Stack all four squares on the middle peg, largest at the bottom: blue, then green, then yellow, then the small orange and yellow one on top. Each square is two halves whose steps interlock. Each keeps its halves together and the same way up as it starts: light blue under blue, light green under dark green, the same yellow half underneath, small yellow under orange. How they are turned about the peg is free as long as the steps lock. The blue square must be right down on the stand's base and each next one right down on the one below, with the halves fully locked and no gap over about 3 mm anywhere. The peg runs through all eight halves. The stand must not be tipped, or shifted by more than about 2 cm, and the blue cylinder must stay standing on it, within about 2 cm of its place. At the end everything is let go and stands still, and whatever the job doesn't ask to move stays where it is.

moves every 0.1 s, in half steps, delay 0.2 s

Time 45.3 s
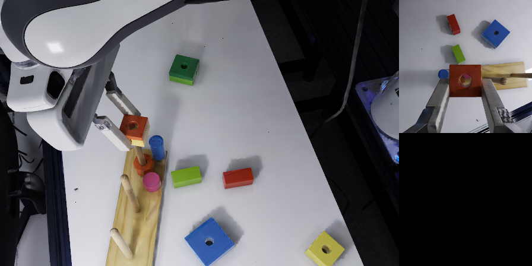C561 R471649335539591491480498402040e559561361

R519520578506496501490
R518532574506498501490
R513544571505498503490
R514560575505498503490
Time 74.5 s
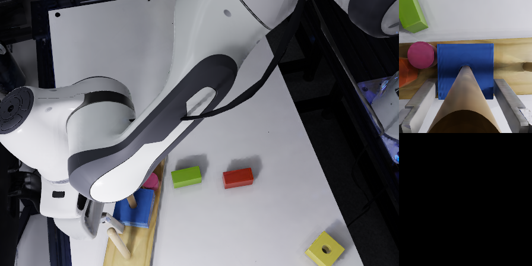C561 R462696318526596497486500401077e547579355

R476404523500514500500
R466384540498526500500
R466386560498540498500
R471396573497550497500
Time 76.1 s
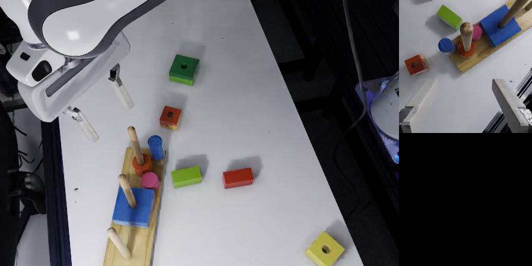C561 R458669352524595482434502425077e555565371

R563492555494546501500
R564494560494548501500
R558494550493544503500
R561496555493546503500
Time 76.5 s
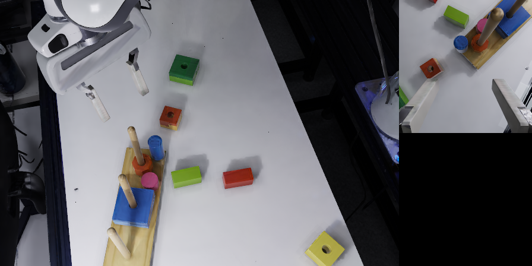C561 R463669362522595477422502438077e560559374

R564498560493548503500
R557496548495544503500
R559500554495546503500
R561502559493550503500
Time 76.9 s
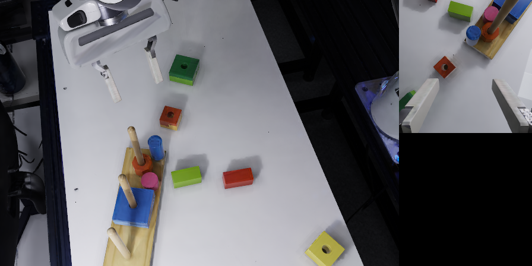C561 R469670372518594472412502453077e565555377

R555502547493544503500
R557506556493546503500
R556510560495550503500
R548506550495544505500
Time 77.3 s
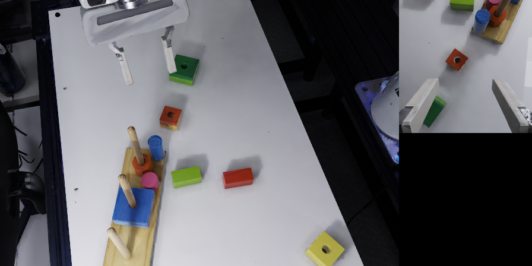C561 R475672381513594468405502469077e569552380

R551510555495546505500
R552514559495550505500
R546510549495544503500
R549518554495548503500
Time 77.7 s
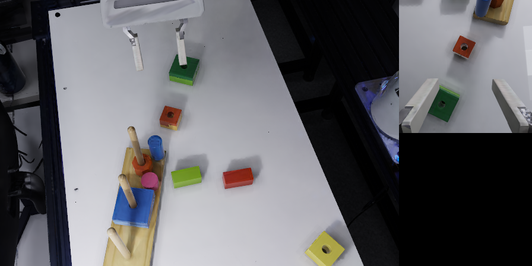C561 R479675391507593465401502486077e572550382

R548522558495550503500
R543518547497544505500
R542526549497542503500
R537528543497540503500
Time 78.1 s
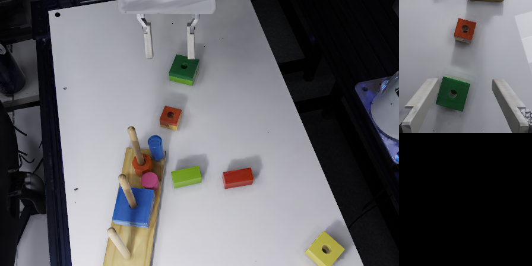C561 R484680400500593463400502505077e573549385

R534530540497538503500
R530526531497532503500
R522530519497524503500
R516534510500518502500
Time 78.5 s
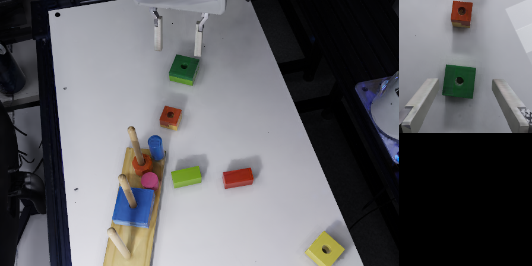C561 R487684407494592462402501519077e574549387

R513536505500514502500
R512534503499512504500
R510532502499512504500
R510522502501510504500
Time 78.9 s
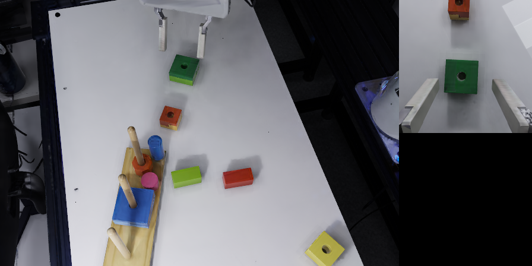C561 R489688409492592462403502524077e572550388

R508520500501508504500
R507518497501508506500
R507520495501508506500
R509518498501508504500
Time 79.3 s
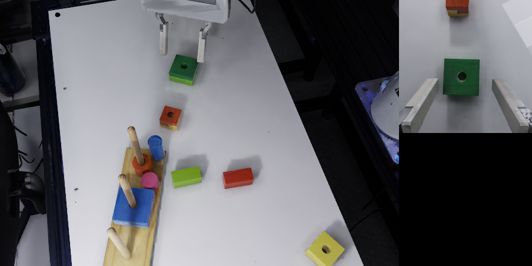C561 R489691409492592462403502525077e570552388

R510514500501508504500
R512510503501508504500
R510506502501508504500
R510504502499506504500
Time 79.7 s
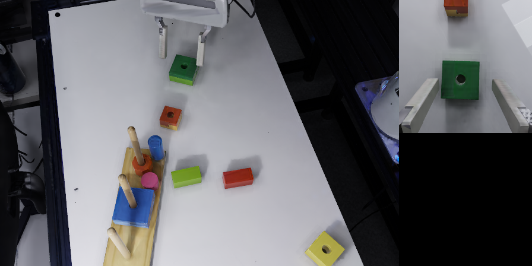C561 R488693408492592462403502526077e570552388

R510504502499506504500
R512504503501506504500
R512502503
R510498502
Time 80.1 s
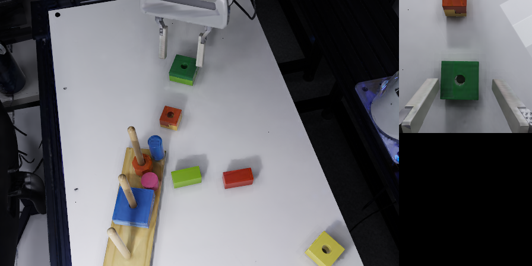C561 R488694408490592462404501527077e569552388

R506492499
R500488498
R500486498
R500488498
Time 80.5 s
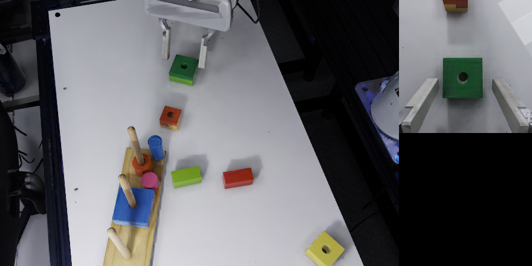C561 R490695408489592463404500529077e570552388

R503492497
R503496497
R502500498
hold
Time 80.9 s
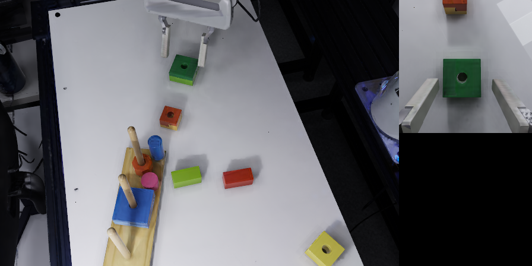C561 R489693408488592463404499529077e571551388

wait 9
R498510500
R498516500
R498526498
R498534498
R496538499
R496538501
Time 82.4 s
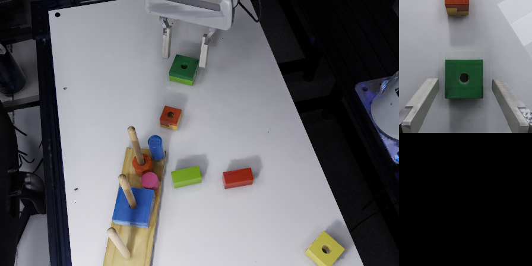C561 R490694408489592462404500529077e571552388

R495536505
R492532506
R492528506
R492526506
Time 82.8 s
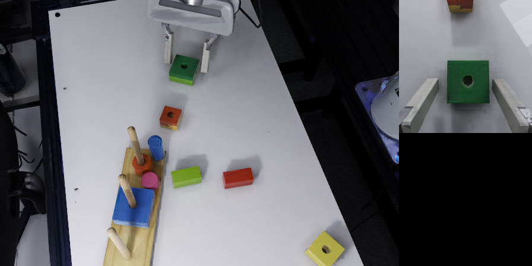C561 R491698407490592461404501529077e569553388

R490522506
R490518506
R490514508
R490512508
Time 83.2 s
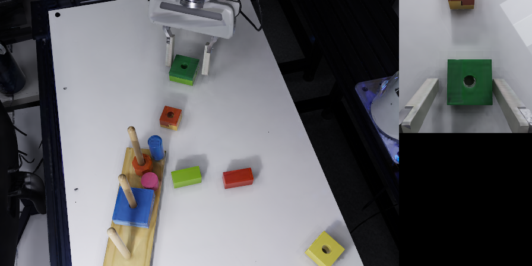C561 R492700406490592461404501529077e568554389

R490512508
R490512508
R490512506
R493510503
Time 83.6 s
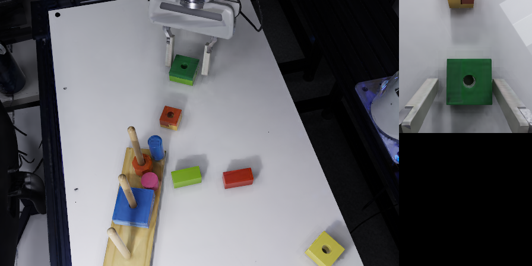C561 R491700407489592462404501529077e567554389

R493506503
R493502503
R496498501
R498496502
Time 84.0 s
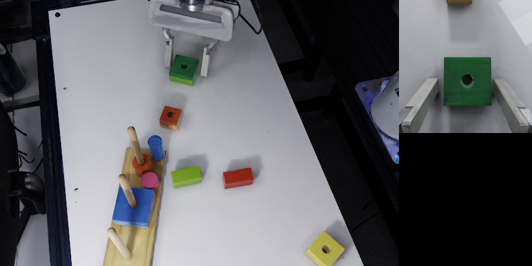C561 R491702407489592463404500529077e566555389

hold
hold
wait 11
R502498498498500500460
R502498498498500500460
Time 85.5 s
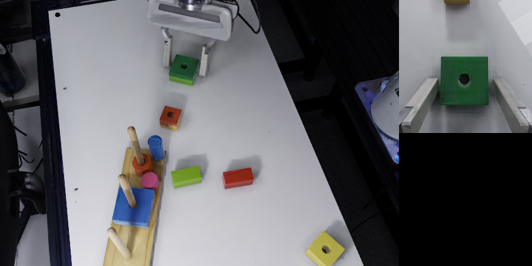C561 R490702408489592463404500529077e566555389

R500498500498500500460
R500498500500500500460
R500498500500500500460
R498498500500498500460
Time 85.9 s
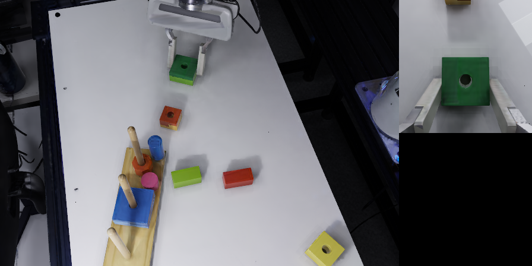C561 R491702407489592462404500529059e566555389

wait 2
R500488500
R502478500
R505454497
R508430494
R505410470502488498490
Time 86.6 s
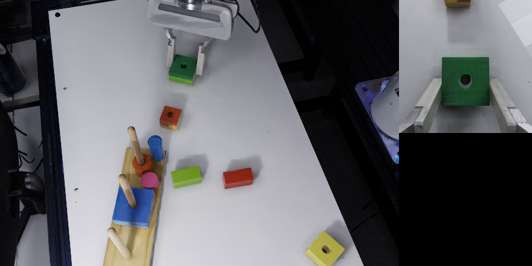C561 R490701407489592462404500528059e567554389

R504402446503478497490
R499406422503466497490
R494418408505458495490
R491430406505454495490
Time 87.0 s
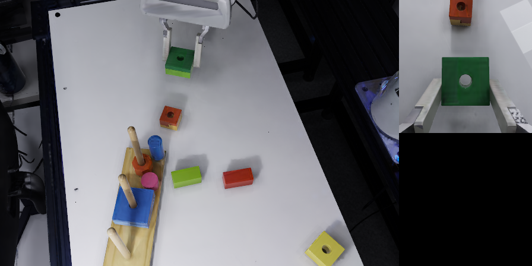C561 R488689403491591459402499520059e572550387

R484438408507452495490
R479442413507450495490
R476442417507450497490
R473438420505448497490
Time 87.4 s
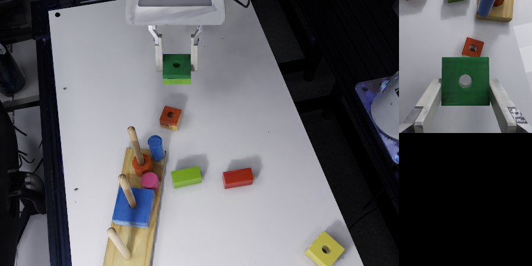C561 R486677388501591459400499495059e577547383

R473436422504446499490
R474432426504446499490
R471432428506444499490
R471434428506444499490
